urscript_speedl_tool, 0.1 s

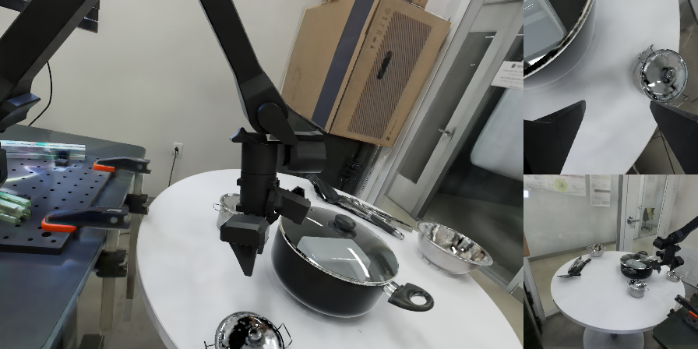R 69 297 384, 21 95 -22, -25 -16 -95, 76. Camera 391, 10 36 93, 96 -27 0

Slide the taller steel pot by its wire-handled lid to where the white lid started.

speedl(in_tool([0.008, -0.097, -0.055, 0.17, -0.09, -1.12]), a=5)
rq_move(29)
